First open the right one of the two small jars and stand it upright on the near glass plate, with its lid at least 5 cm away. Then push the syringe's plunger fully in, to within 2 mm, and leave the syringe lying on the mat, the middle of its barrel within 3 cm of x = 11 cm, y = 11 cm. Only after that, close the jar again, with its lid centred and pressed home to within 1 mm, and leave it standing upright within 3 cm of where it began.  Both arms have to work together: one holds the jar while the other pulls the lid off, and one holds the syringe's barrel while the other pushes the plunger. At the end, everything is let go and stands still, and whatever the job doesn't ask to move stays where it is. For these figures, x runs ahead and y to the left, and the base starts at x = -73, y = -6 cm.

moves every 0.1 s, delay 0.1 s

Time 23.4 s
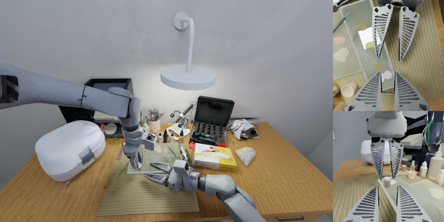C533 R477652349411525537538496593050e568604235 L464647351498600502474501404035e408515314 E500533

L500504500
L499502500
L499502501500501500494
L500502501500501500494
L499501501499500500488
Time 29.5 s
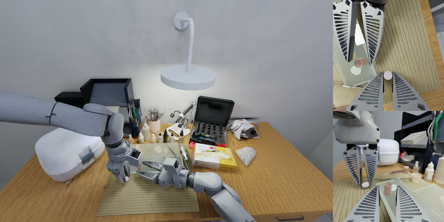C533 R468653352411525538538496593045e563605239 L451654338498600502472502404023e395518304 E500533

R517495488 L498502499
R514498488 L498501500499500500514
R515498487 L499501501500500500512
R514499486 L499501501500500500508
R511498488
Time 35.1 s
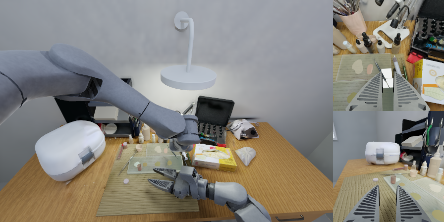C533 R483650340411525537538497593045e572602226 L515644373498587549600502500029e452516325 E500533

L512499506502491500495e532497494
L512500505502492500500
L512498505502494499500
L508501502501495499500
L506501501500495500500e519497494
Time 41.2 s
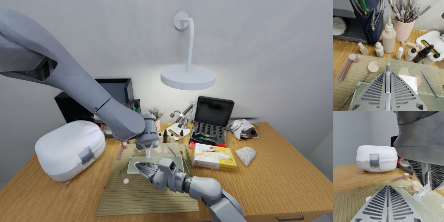C533 R463644349414523546546496589000e560603229 L471642376489585551598501520013e434503322 E500533

R475502509 L470498499
R471501510 L465497499
R482500508 L479497500
R488501505 L480497501
R489502503 L476499500501501499500
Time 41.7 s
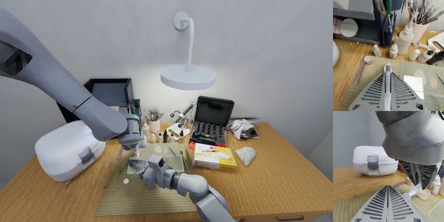C533 R454644353415523547547496588000e554604232 L458642375489585551598501520013e427499319 E500533

R489502503 L476498499
R492502503 L482497500
R493503502 L487498501
R495503501 L493499501
R497502500 L494499500e486502495
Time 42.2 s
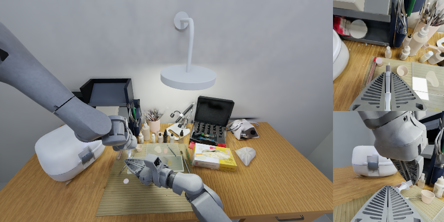C533 R450644354415523547547496588000e552604234 L448642374489585551598500520013e420497316 E500533

R498502500 L493499500e484503494
R498502500 L491501498
R498502500 L493501498
R499502500 L494499499
R499501500 L495499500e488502494
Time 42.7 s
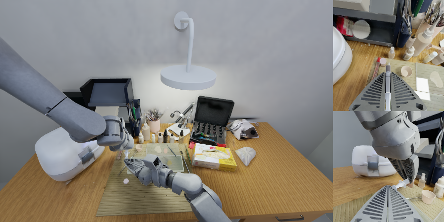C533 R450644354415523547547496588000e551604234 L444642374489585551598500519013e415498314 E500533

L496499501e486503494
L493501499
L495500500
L497500501
L499499502
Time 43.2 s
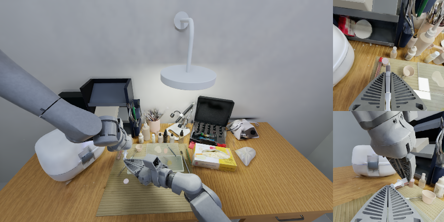C533 R449644354415523547547496588000e551604234 L443642374490585551598500519013e412499312 E500533

L499499502
L499499502
L499499502
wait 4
R500500502
R500500505
R500500506
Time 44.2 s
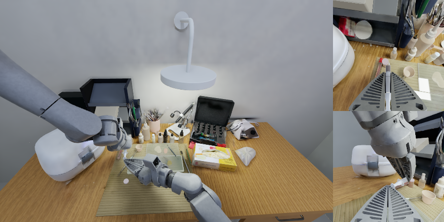C533 R449644355415523547547496588000e551604235 L443642374490585552598500519013e412499312 E500533

R500500504
R500500504
R500500505
R500499506
R500499505
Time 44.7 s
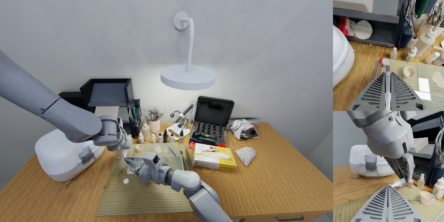C533 R449644357415524547547496588000e551604237 L442642374490585552598500519013e412499312 E500533

R500500505
R500500506
R500499507
R501499505
R501499505
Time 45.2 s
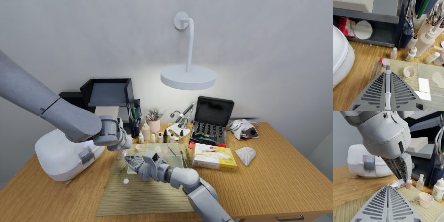C533 R448645359415524547547496588000e550604239 L442642374490585552598500519013e412499312 E500533

R500499506
R500499508
R501499506
R501498505
R501498505
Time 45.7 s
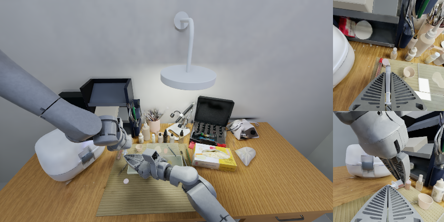C533 R448645361415524547547496588000e549604242 L442642374490585552598500519013e412499312 E500533

R501498505
R501498505
R501498506
R501498506
R500500500
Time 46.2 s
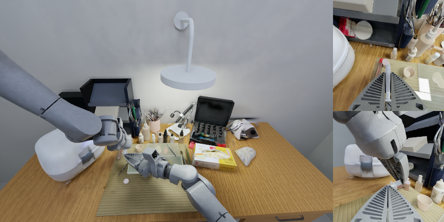C533 R447645363415524546547496588000e549604243 L442642374490585552598500519013e412499312 E500533

R500500500 L501501498
R501499500 L501501498
R502499499 L501501498
R502500499 L501501498
L501501498
L501501498
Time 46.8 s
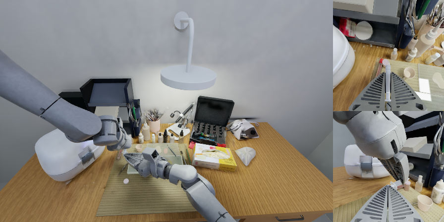C533 R447645363415524547547496588000e549604242 L442642374490585552598500519013e412499312 E500533

hold
R509498493
R516496486
R525499481499499499509 L500502500500503500500
R530503477499498499509 L500505501500505500500
R531504477499498500508 L500504503500505500500e488506495
R531506478499497500515 L499506504500507500500e484509493
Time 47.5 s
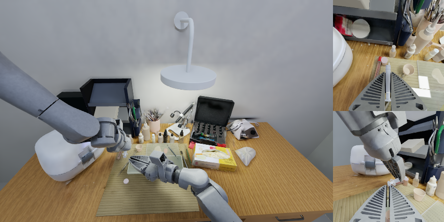C533 R457644356414524545546495589007e555604236 L443643374493585552599500514013e411499312 E500533

R532507479500497500514 L495511500500508501500
R533508480500497500508 L496513500500509501500
R520506486 L499507502500505500500e488509494
R518505488499498500514 L498507502500503500500e485512493
R521503487499498500514 L495510500500502500500
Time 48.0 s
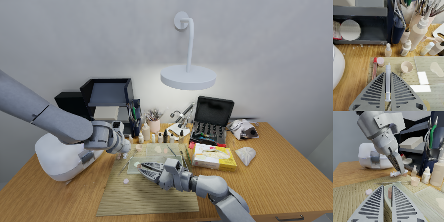C533 R471647348412525541541496591026e565603230 L443647374500585553600500501013e405503309 E500533

R522504487500498500508 L496510500
R517503488 L498508501500502500500
R515504490 L498506501e488512494
R509503493 L498503502e486512492
R508502494499499500507 L494507498
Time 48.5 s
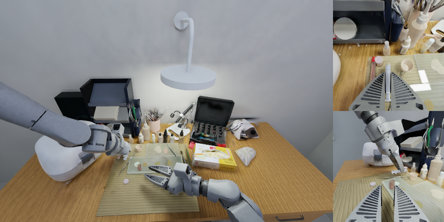C533 R478648344412525540540496592033e569603227 L444650374502585553600499497013e402507308 E500533

R509501494500498500507 L496507500
R509501495 L497505502
R507501496 L497503503e494509497
R507502496 L498503503e493509496
R507502496 L494507499
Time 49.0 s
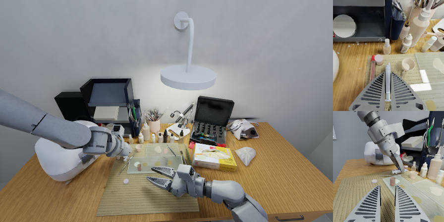C533 R481649342411526538538495592039e571602227 L443653374502585553600499497013e400511307 E500533

R507501495 L496505501
R506501496 L497503502
R503500497 L498501502
R502499498 L499500503e497503498
R502499498 L499499504500500501514
